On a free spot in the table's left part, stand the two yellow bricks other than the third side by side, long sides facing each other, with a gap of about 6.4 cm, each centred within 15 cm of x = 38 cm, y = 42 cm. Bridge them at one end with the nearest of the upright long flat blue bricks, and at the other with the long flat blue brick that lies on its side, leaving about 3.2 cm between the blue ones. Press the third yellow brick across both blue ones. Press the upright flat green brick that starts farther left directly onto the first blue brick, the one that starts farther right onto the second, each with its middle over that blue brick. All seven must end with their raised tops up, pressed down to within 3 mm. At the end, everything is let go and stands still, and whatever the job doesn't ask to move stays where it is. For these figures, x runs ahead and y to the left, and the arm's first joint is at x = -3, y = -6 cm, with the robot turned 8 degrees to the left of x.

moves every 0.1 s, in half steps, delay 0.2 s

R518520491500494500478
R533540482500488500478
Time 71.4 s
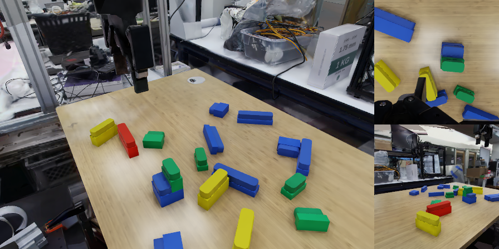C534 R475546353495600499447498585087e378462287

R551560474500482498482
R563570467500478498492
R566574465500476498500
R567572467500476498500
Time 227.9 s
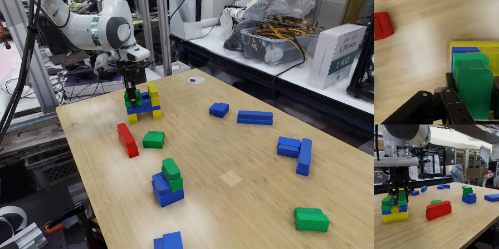C534 R447611455500600499476501597032e422482358

R504522508
R502510508
R502502508
R502502508
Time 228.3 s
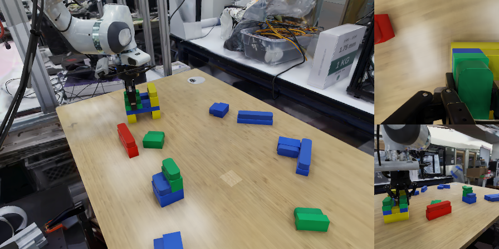C534 R446614454499600498476502597032e422484359

R502504508
R502504508
R502504508
R502504508
R502504508
R502504508
R502504506
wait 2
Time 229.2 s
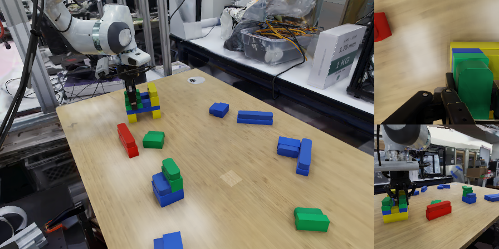C534 R447614455500600499476501597032e422484359

hold
hold
R500502496
R500502496500502500521
R498502496500502500521
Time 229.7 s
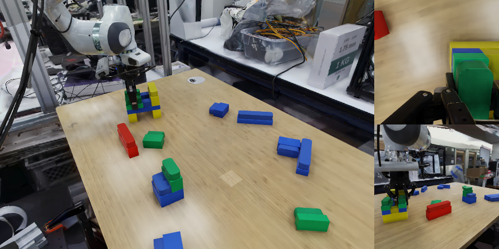C534 R447614456500600500476500597032e422484359

R498500496500502500521
R498498496498502500514
R498464498
R498436500
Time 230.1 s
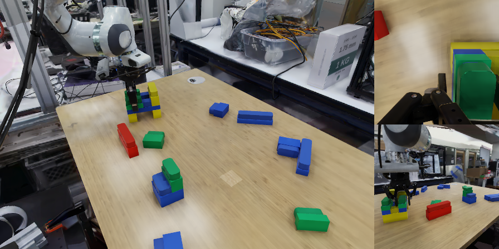C534 R447615456500600500476500597050e422484359

R498410498
R498392494
R496384492
R494384490
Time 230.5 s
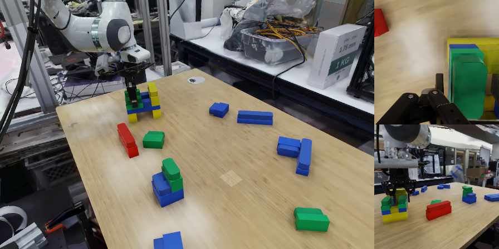C534 R447610457501600501476499597053e421482358

R491388488
R489392488496500504500
R489420488496500504500
R488448491496500506500
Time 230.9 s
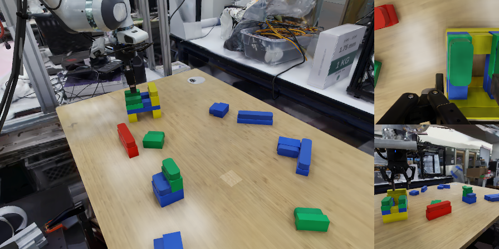C534 R448595457502600502476499597053e419477352

R486472491494500506500
R486486491494500506500
R486488493494500506500
R486488493496500506500
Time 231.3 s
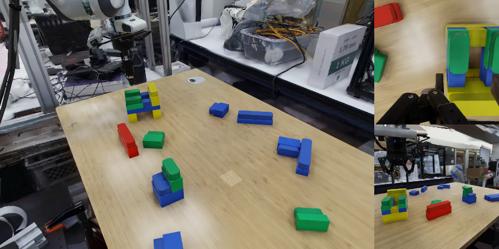C534 R449588457503600502476499597053e418474350

R488486497496500506500
R494486498
R498490498
R502494498
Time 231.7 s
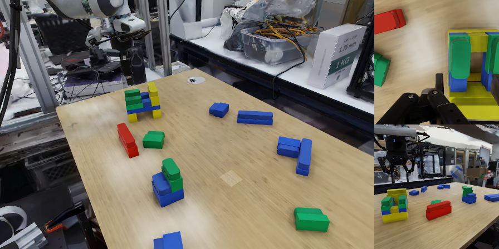C534 R447588456501600500477501597053e418474349

hold
hold
hold
hold
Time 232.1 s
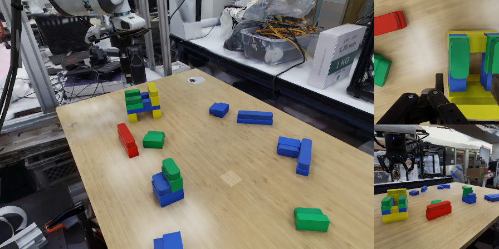C534 R447586456500600499477501597053e418474349

hold
hold
hold
hold
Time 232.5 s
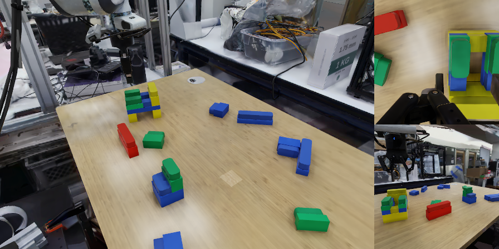C534 R447586456500600499476501597053e418474349

hold
hold
hold
hold
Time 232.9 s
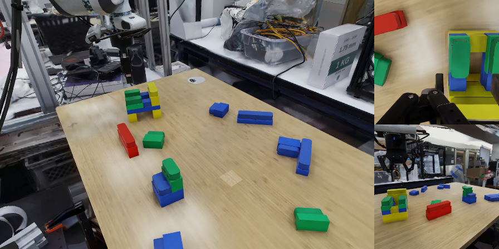C534 R447586456500600499476501597053e418474349

hold
hold
hold
hold
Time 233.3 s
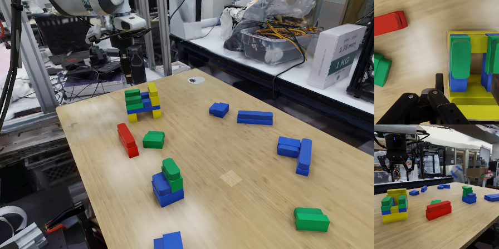C534 R447587455500600499476501597053e418474349

done
